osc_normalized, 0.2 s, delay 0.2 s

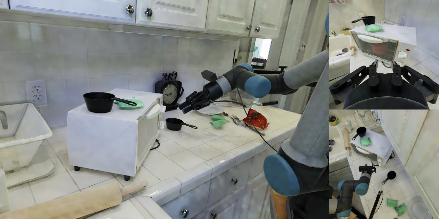R 497 -57 176, 68 51 -53, 60 -80 0, 41. Camera 242 752 440, 37 -88 -31, -91 -41 7

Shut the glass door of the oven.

[0.000, 0.000, -0.002, 0.000, 0.000, 0.000, -0.99]
